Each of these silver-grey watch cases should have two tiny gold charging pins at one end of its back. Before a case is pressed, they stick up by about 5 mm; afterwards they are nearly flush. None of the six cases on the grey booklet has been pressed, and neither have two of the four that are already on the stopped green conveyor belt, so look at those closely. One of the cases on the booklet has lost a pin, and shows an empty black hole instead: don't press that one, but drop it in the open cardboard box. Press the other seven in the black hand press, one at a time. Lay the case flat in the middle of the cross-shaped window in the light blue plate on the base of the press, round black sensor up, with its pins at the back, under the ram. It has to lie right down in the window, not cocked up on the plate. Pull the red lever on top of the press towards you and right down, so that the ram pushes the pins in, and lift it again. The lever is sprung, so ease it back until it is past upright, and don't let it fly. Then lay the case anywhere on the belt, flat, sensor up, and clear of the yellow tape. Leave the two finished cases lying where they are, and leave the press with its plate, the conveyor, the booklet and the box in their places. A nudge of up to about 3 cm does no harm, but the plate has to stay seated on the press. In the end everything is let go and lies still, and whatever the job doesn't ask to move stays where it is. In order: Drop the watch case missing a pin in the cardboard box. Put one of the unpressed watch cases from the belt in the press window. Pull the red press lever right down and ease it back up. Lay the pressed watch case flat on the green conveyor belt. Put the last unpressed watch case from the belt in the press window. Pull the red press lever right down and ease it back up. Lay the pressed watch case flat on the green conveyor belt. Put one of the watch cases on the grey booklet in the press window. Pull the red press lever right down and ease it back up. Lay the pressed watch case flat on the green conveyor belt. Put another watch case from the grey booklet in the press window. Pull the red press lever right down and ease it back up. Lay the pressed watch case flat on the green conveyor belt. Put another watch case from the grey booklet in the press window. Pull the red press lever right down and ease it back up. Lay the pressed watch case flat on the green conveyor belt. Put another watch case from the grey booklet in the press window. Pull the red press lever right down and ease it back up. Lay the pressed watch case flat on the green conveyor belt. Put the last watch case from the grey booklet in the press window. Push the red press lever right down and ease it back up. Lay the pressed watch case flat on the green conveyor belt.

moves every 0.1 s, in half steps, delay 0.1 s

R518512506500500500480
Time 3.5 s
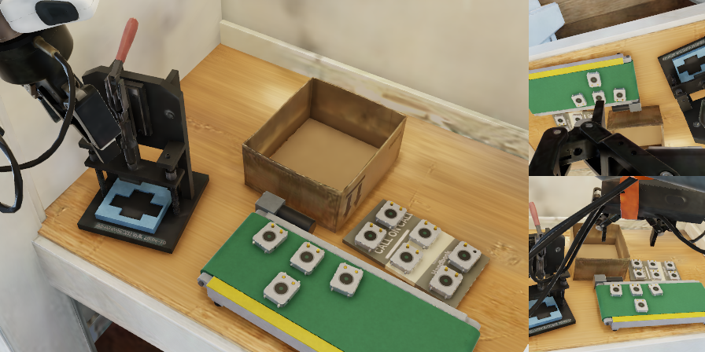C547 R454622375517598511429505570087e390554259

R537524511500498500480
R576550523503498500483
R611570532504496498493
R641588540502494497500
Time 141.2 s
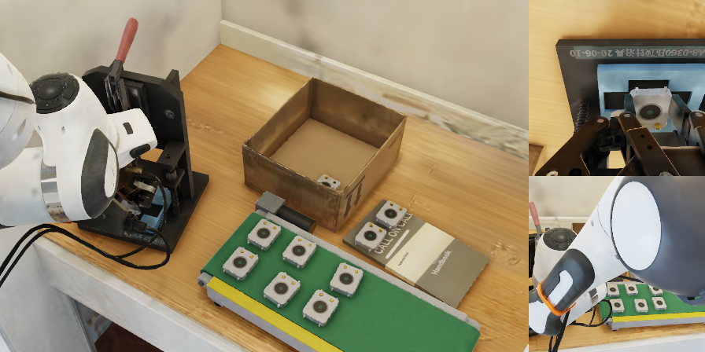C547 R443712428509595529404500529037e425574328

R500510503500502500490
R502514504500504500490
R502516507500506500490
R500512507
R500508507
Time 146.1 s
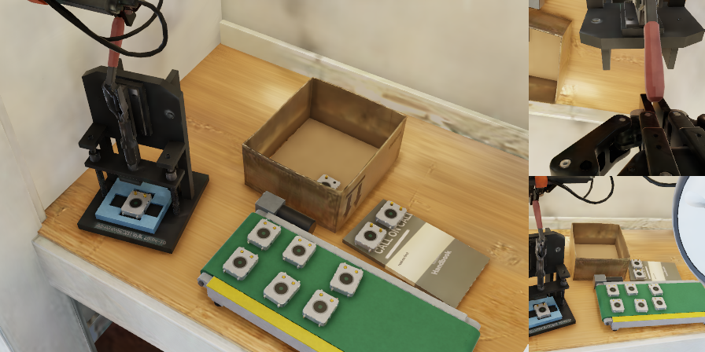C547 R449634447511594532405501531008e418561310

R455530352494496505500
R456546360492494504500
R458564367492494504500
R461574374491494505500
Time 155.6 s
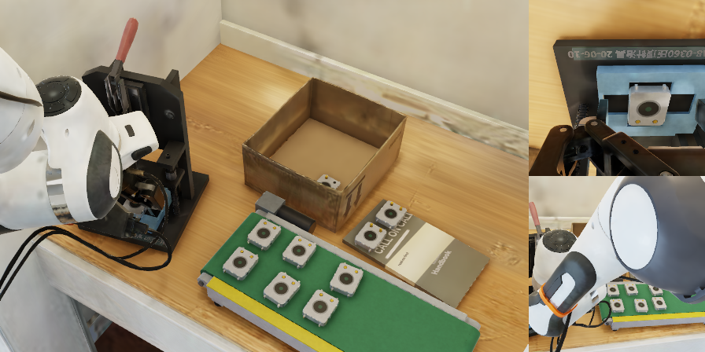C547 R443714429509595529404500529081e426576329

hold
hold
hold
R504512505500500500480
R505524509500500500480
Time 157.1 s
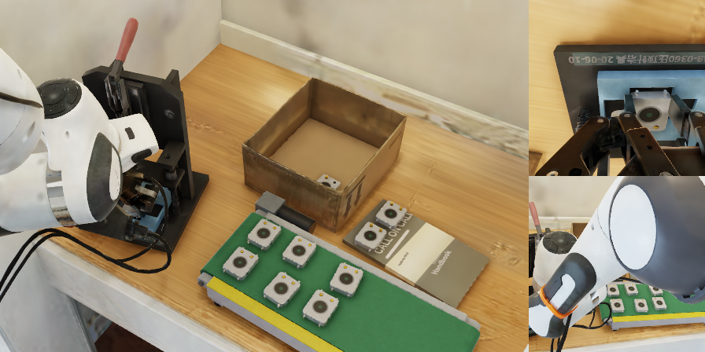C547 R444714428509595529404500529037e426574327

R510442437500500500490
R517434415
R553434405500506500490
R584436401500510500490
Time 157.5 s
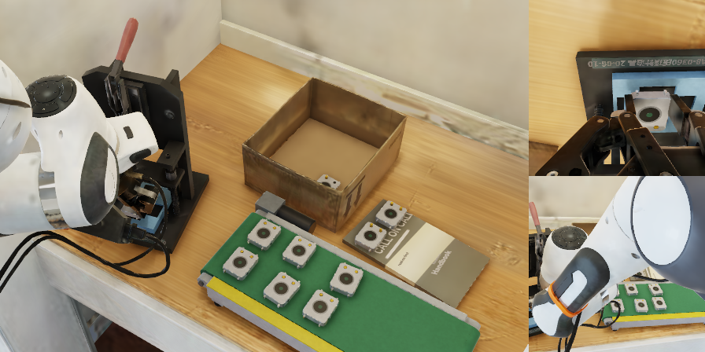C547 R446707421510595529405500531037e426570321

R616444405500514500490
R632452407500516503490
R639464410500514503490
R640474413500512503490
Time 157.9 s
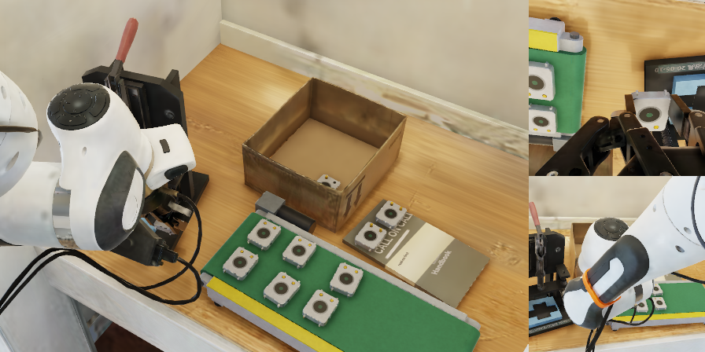C547 R464699406513595529408501539037e428563309

R639488415499510502490
R636496418499508502490
R636502421500508503490
R637504424500506503490
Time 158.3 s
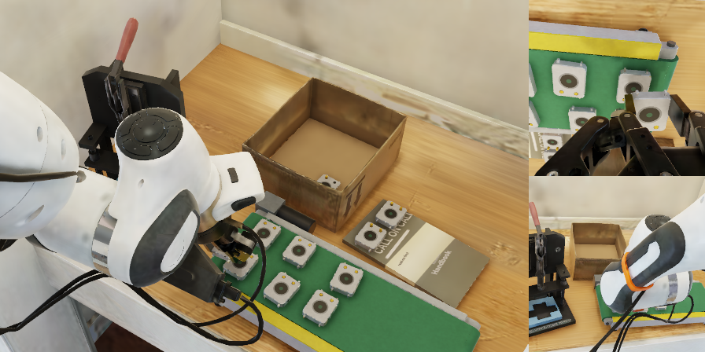C547 R488697392516595527411501546037e433562302

R642506427502506504490
R647508434502506504490
R647512444504504505490
R645514450504504505490
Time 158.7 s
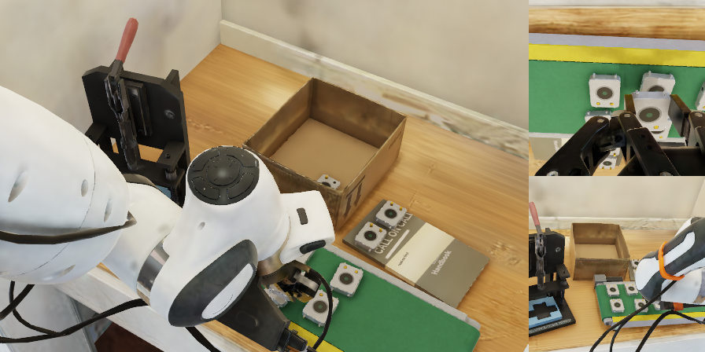C547 R509697376518595525414503551037e439562296

R628520462504504505490
R613522474505502504490
R580538494506500505490
R556550505506498505490
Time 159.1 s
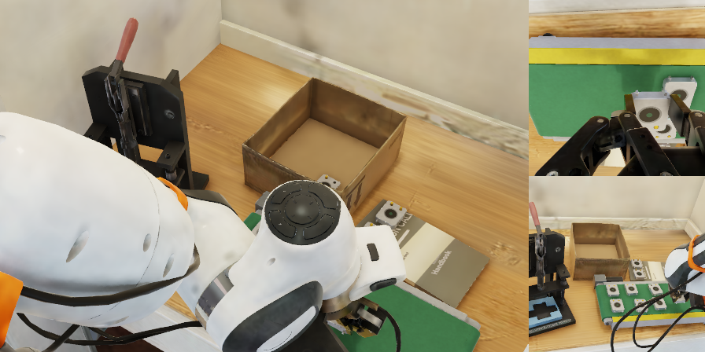C547 R527698365519595524416503554037e446565293

R535556517506498505490
R523556523505498504490
R518548526506498502490
R518540526506498499490
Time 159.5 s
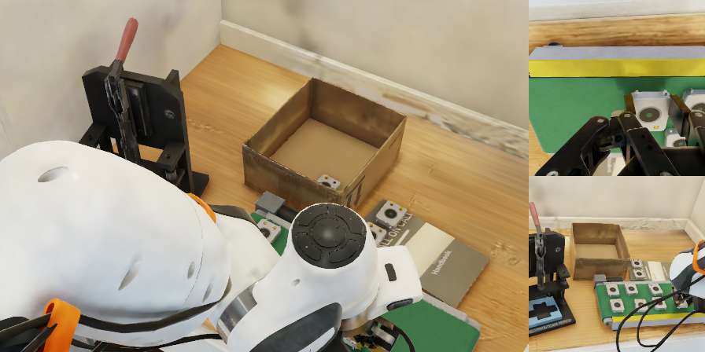C547 R529705364516596523416500555037e452569294

R521528526505498496490
R522518524505498496490
R524510521505498496490
R525508519505498496490
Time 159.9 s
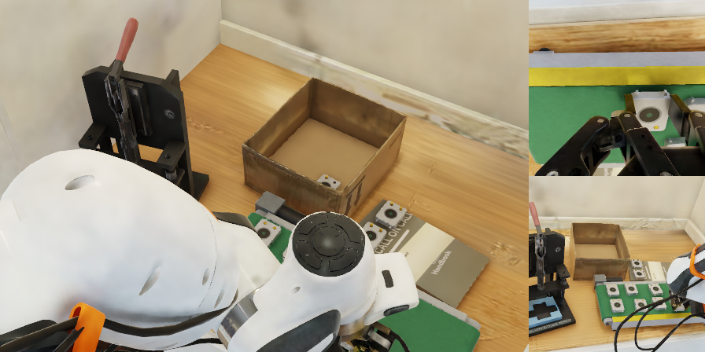C547 R528708365515596524416499554037e454571295

R524506518505498496490
R524508518505498496490
R519508515
R514508511
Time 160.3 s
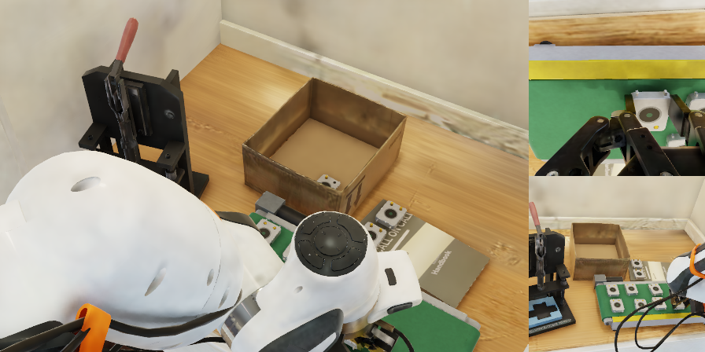C547 R530708366516596525416500554037e455572295

R507506508
R502502504
hold
R497496500
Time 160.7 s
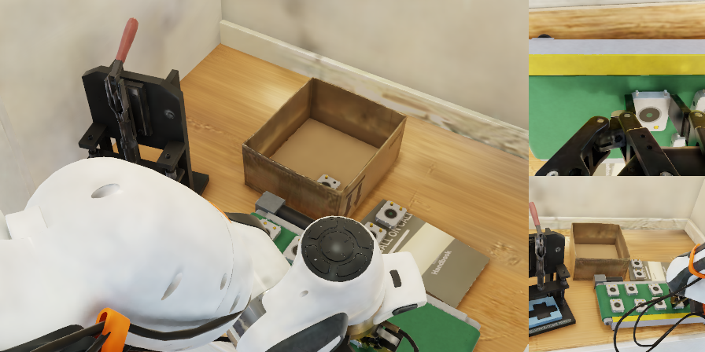C547 R532710367516595526416499554037e456573296

R498496499
R498496496
R498496496
R498496496
R497496498
R497496498
R497496498
R497496498500500500519
R497496498500500500519
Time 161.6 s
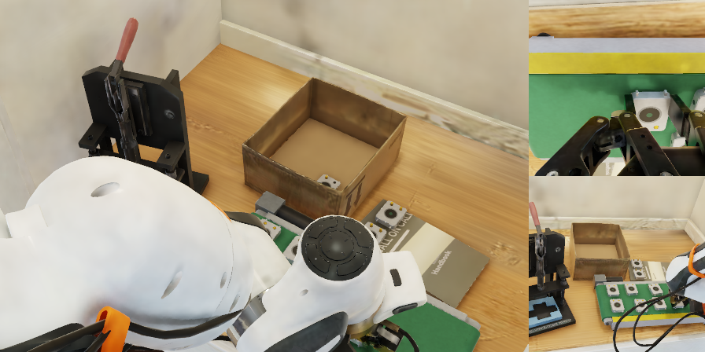C547 R532709367516595526416499554037e456573296

R497496498500500500519
R495498496500500500510
R494478498
R494458498
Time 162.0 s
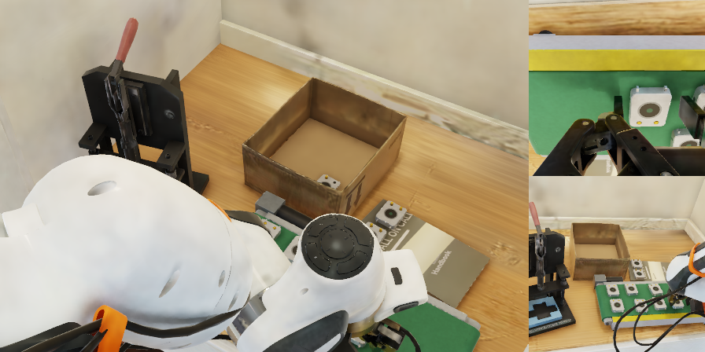C547 R532709368517595527416500554056e456573296

R498450516
R499450534502498504500
R506472578505498506500
R515494618508498509500
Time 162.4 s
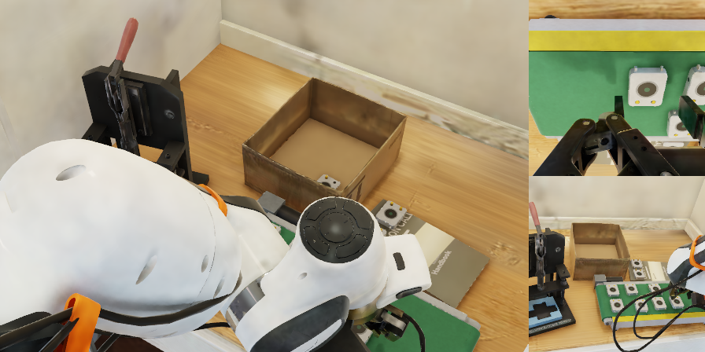C547 R533701371518594528415500553055e454572296

R529516656510498510500
R540532684513500513500
R548544688513502513500
R554550680513502513500
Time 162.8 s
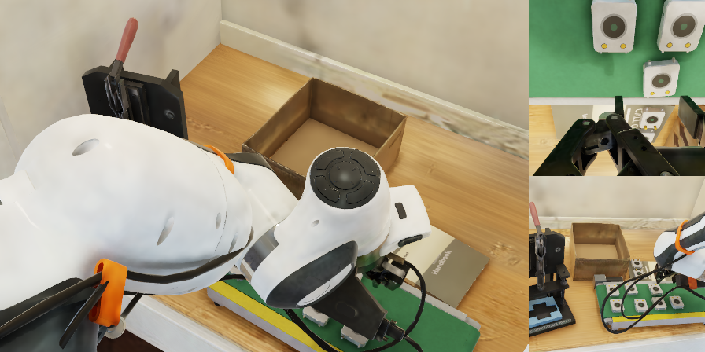C547 R534699390516593533414497551055e456576302

R554560647511504511500
R551568620510504510500
R545580583507504508500
R539586555502504507500
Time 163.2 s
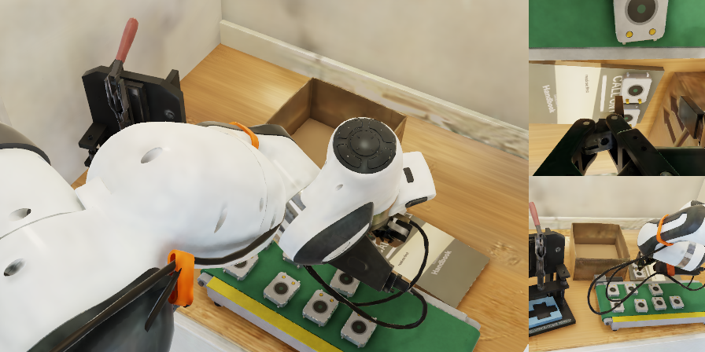C547 R539706412512591539414491550055e464590311

R530580533501504506500
R527568521
R523554513
R521546511
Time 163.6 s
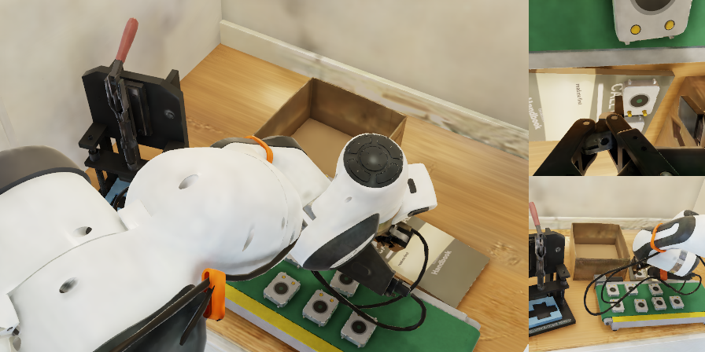C547 R540715415510591539414488550055e467599315

R518534509
R517526508
R518520506
R518516503
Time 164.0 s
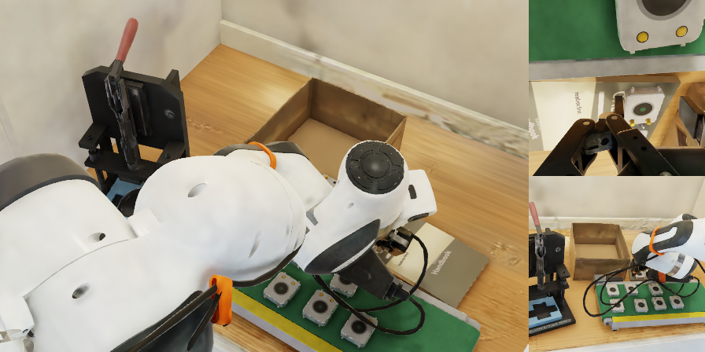C547 R541718416510591539415488550055e468601315

R518516503
R513516503
R509514502
R504510501
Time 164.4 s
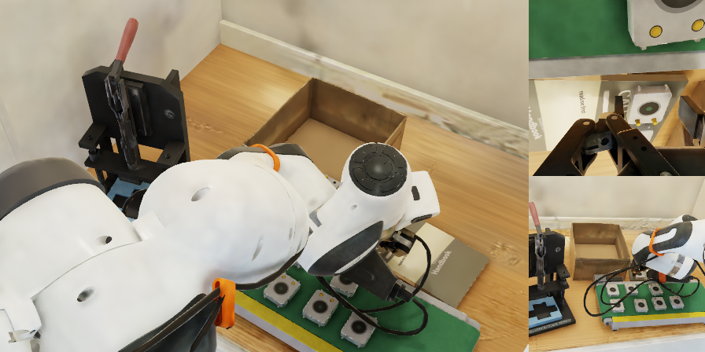C547 R542719416511591540415488551055e468603316

hold
hold
R498496499
R497494498
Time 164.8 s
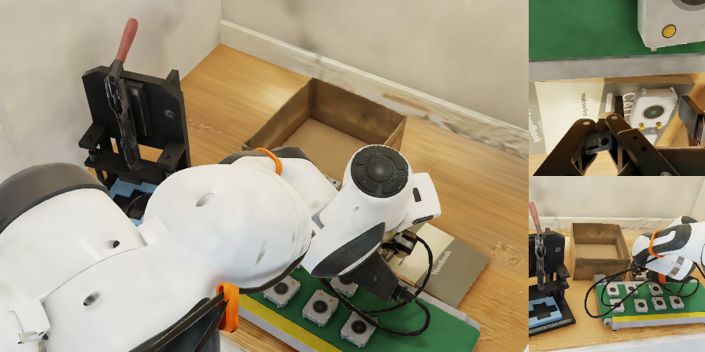C547 R543720417511591539414489550055e469605316

R497496498
R495498496
R495498496
R497496498
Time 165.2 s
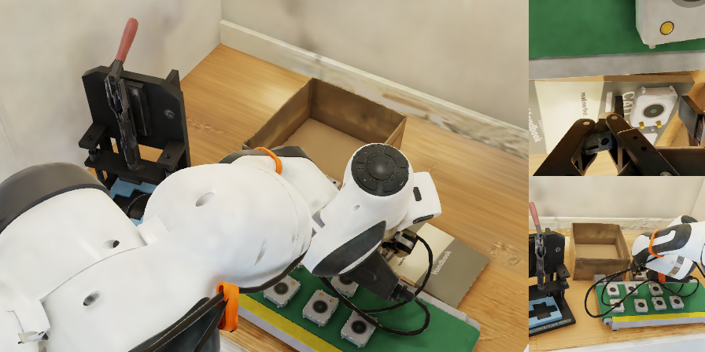C547 R543720417511591539415488551055e469605317

R497496498
R497498498
R499496494496502499500
R503496492494504498500
R510496487488506496488
R514494485485508493488
R517496488483510492487
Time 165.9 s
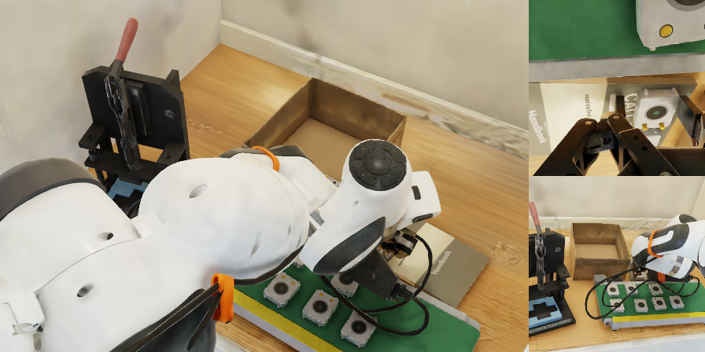C547 R544720415512593535416491553048e467604318

R519496489483510492500
R515498494486508495500
R512500494490506497500
R510502497494504498480
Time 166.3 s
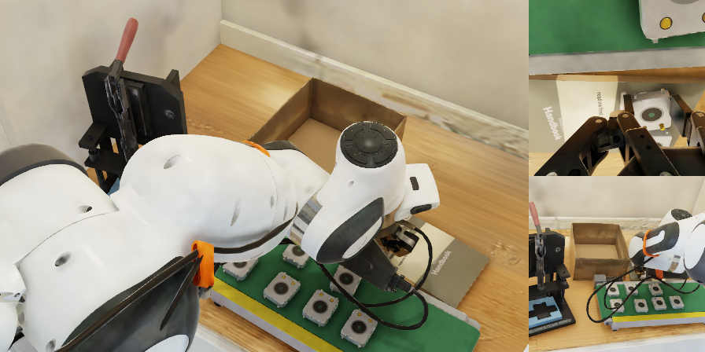C547 R545719414517595527418499558040e464603322

R508502496496502499480
R507504498498500499481
R504504498500500500482
R502504501500500500482
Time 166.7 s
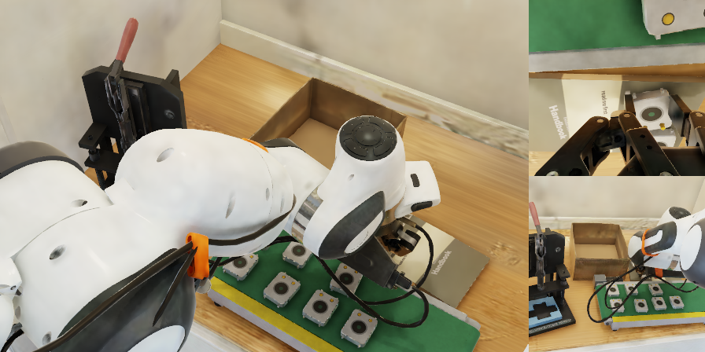C547 R546719413518595525419500559038e463603323

R502504501
R500504503
R500504503
R500504503
R500504503
R500504503
R502482501
R502458501
R494424495
R481394488500496500490
R453398476499492502490
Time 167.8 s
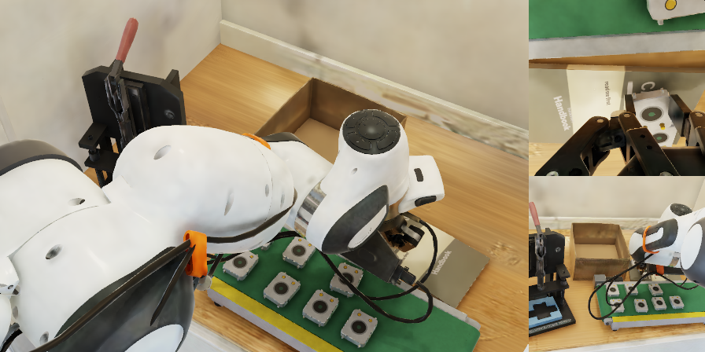C547 R548715414519595525419500559038e463601322

R421416465499490502490
R373446453499484504490
R336470445499482504490
R309478447502480501490
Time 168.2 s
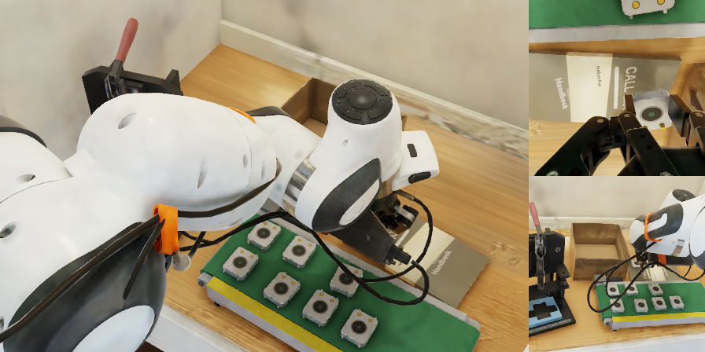C547 R540705413517595525417500556038e458591319

R292478449501480498490
R284474450502480497490
R283470452502484497490
R285468451502486497490
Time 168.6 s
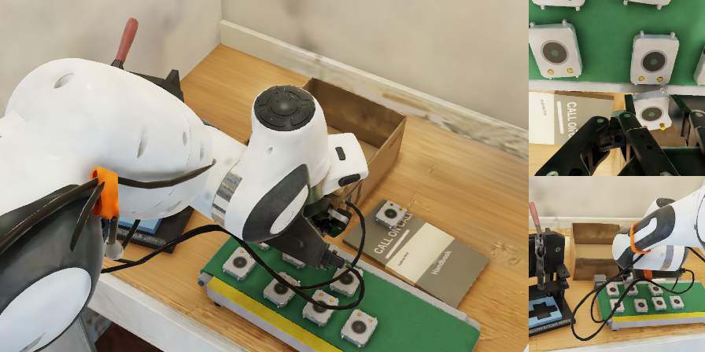C547 R514705410513596526412499548038e449579316

R289468449502488497490
R294468450502488497490
R298470451504488498490
R306478464504488498490
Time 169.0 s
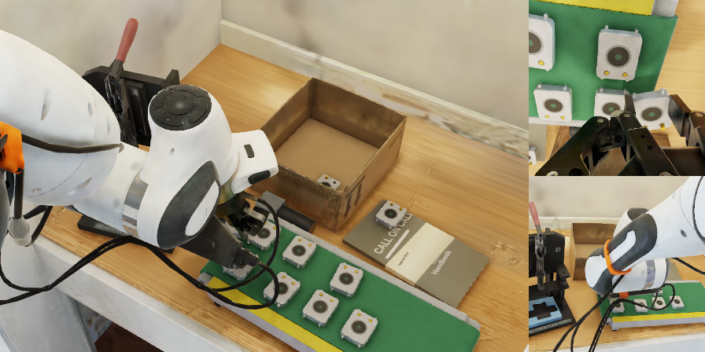C547 R483703408511596526409499542038e437569314

R313486480505486496490
R338502514505486496490
R359518543505486496490
R393528564504488498490
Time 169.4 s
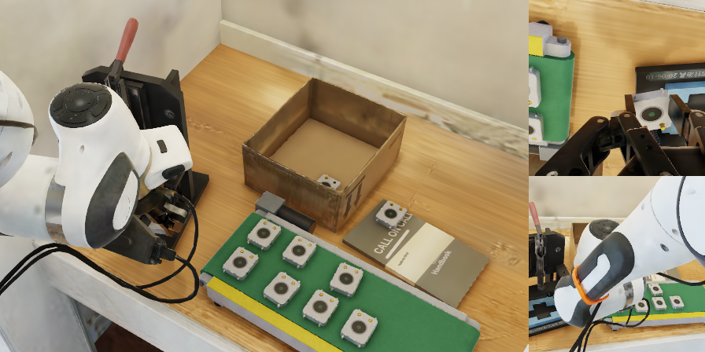C547 R456703410510596527406500535038e426565314

R419538576506488499490
R456542580506492499490
R483544578506494499490
R503538565
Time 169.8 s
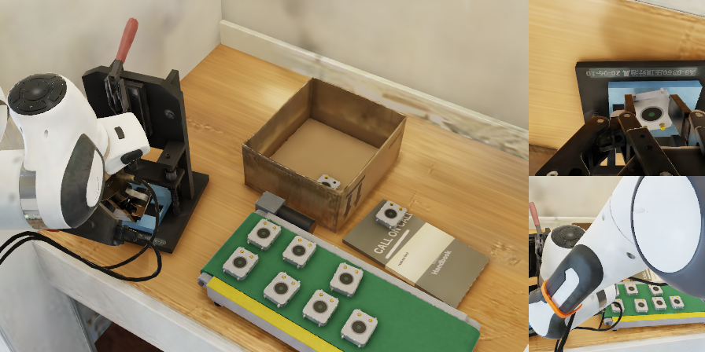C547 R442707420509596527404500529038e422568321

R511532554
R510520536
R504510521
R500502510
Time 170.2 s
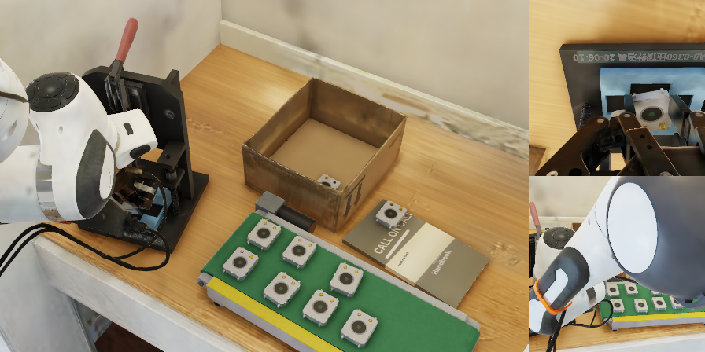C547 R444712427509596528404500529037e423574328

R498496503
R496494502
R496494499
R496494499
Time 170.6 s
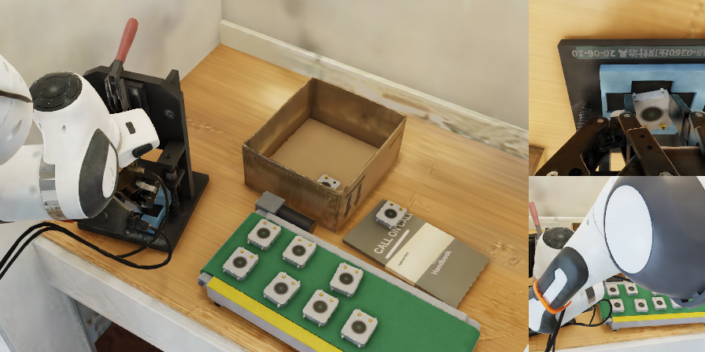C547 R444713428509596528404500529037e424575328

R496494499
R495496496
R496498495
R498498493
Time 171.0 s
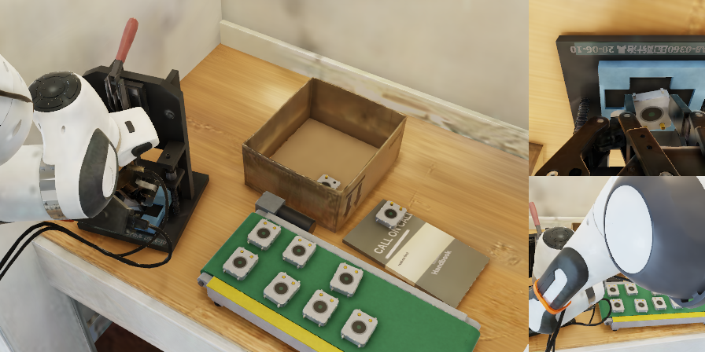C547 R444712429509595529404500528037e424575328

R498500493
R498498493
R499498494
R501496496
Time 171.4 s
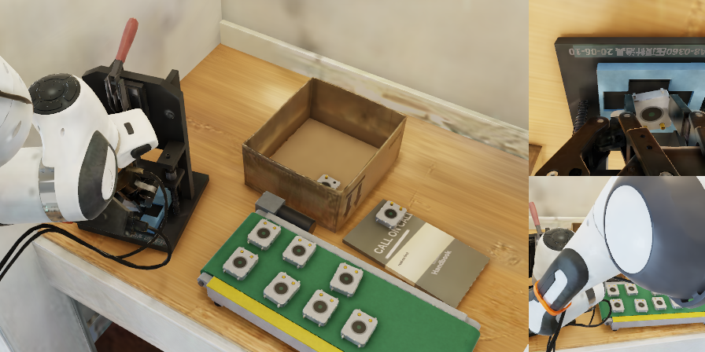C547 R443712428509595530404500528037e424575328

R501496496
R501496498
hold
hold
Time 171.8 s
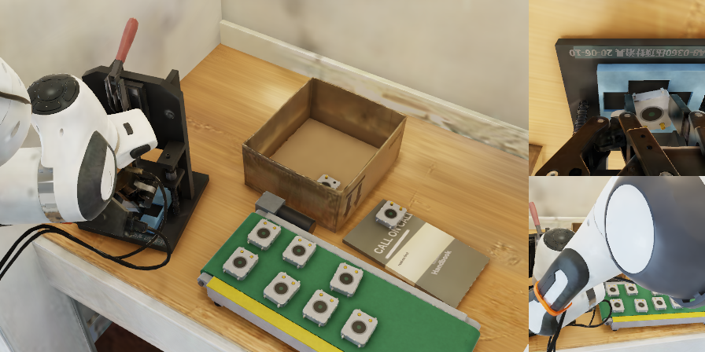C547 R443712428509595530404500528037e423574328

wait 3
R501500498500506500490
R500500497500512500490
R498500496500522500490
R494500495500530503490
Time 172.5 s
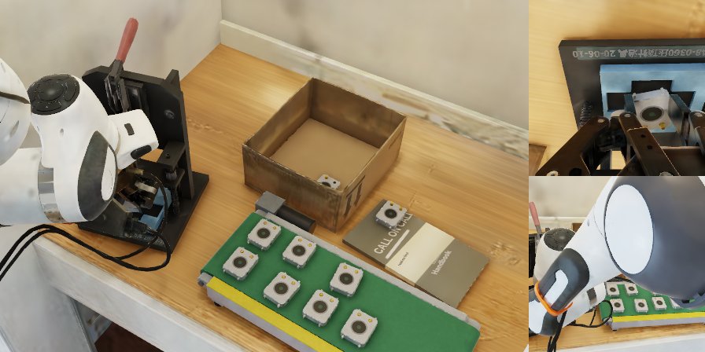C547 R444712428510595529405500531037e423574328

R491498495500530503490
R491498495500530503490
R494498495502524501490
R495498496502520501490
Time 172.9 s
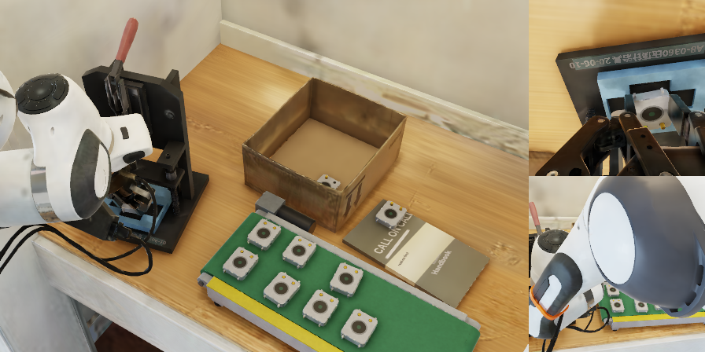C547 R444712427513595528410499543037e419574329

R494500498500514503490
R496500499500508503490
R497500500500506503490
hold
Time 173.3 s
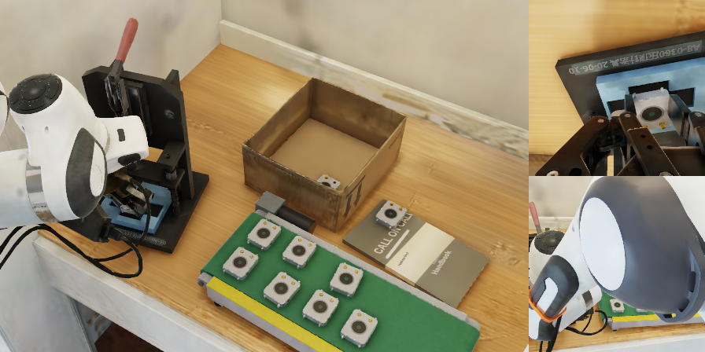C547 R443712427514595528412499548037e417573329

hold
hold
R496500499
R496500499
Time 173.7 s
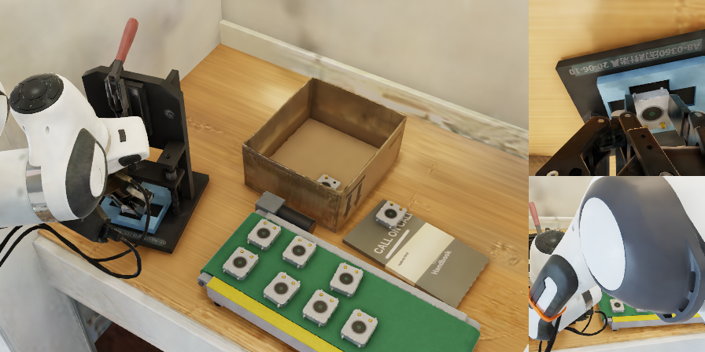C547 R444712427514595528413498549037e417573329

hold
hold
hold
hold
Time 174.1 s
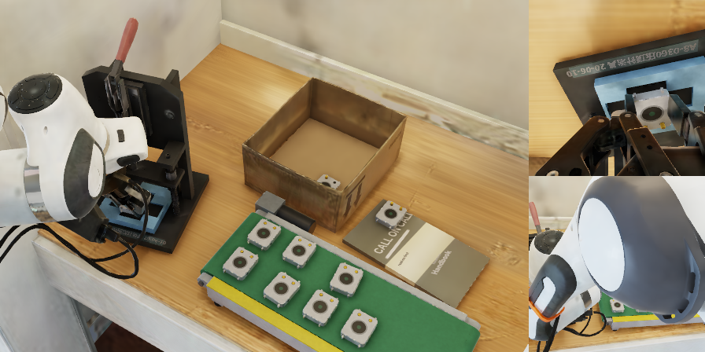C547 R443712427514595528413498550036e417573329

hold
R502504501
R502508501
R502512501
R500514503498498499490
R500514503
R499512504
R501512506
R502512504
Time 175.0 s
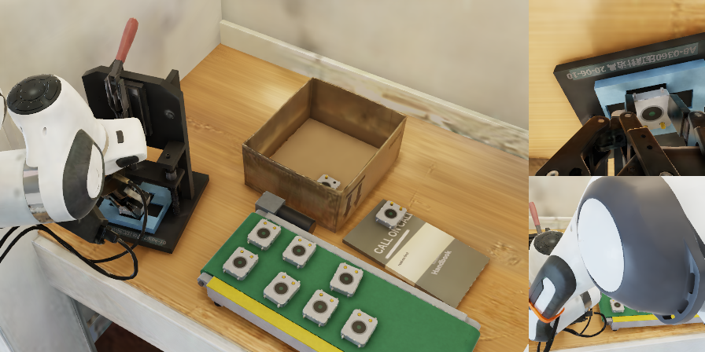C547 R442712426514595528413498550036e417573329

R504512505
R504512505
R504510505
R502508507
R503504510
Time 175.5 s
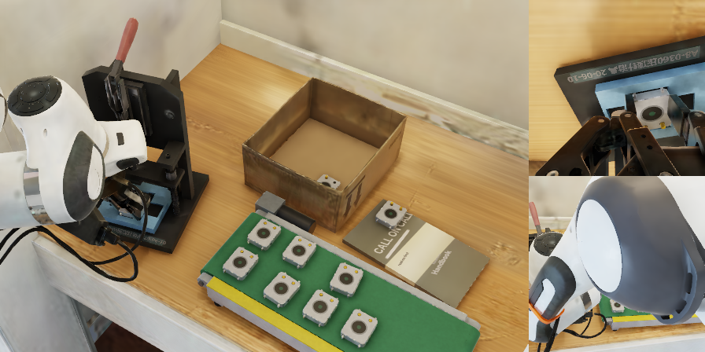C547 R443713426514595527413499550036e417574329

R503502510
R503502510
R502500507
R502500504
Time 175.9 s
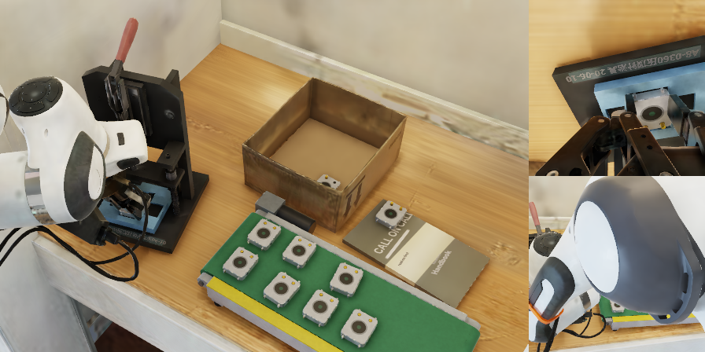C547 R443714427514595527413499550036e417574330

hold
hold
hold
hold
R500500500500500500519
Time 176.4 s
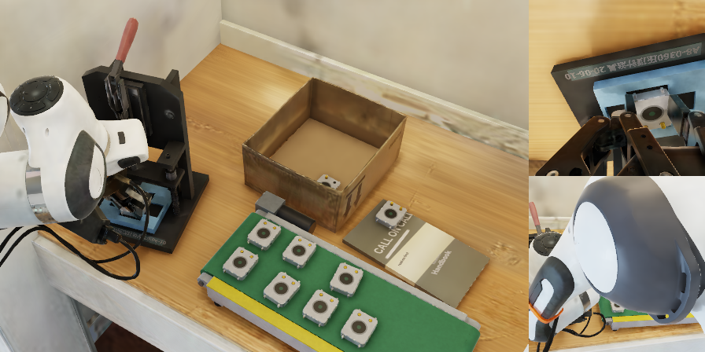C547 R443714427514595527413499549036e417575330

R500500500500500500519
R500498500500500500519
R500498500500500500512
R499486494500498500500
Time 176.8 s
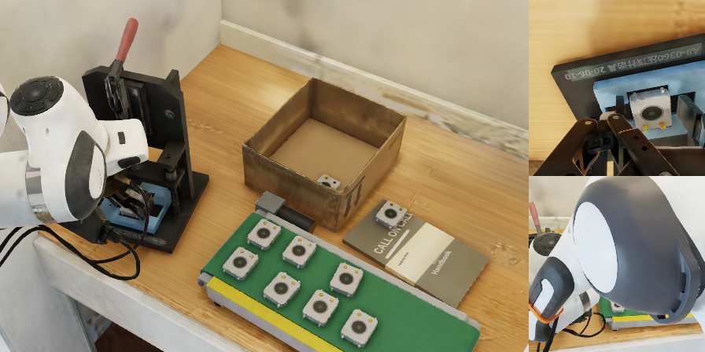C547 R443714427514595527413499549054e417575330

R497474490
R494452478500486500500
R490432464500476500500
R486402449498468499460
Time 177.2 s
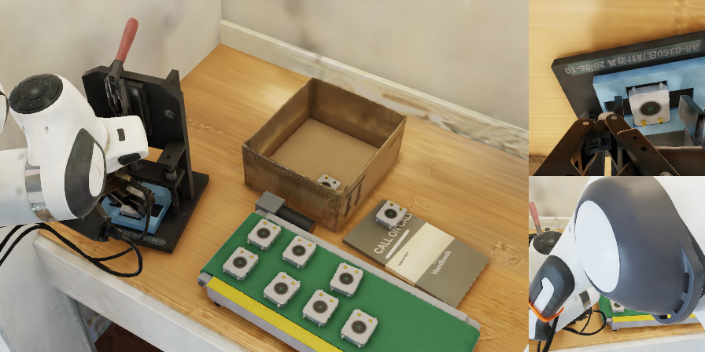C547 R443712428514595528411499546056e417573329

R484378435497466500460
R485344438494474501460
R487320442494482501465
R487306452494490501475
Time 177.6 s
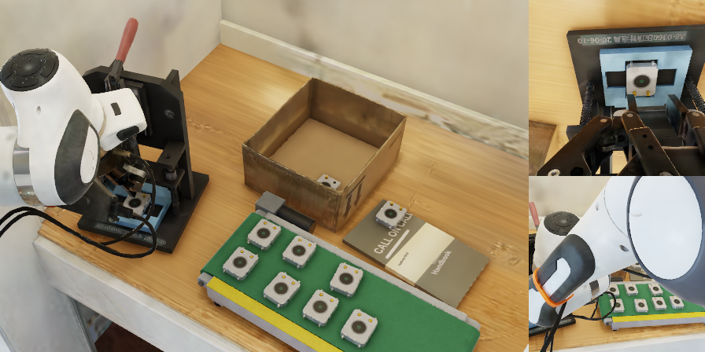C547 R443696425510594531405500532028e419565317

R484304458494496501485
R488312473493498502495
R493320492495500504500
R505332526495500504500
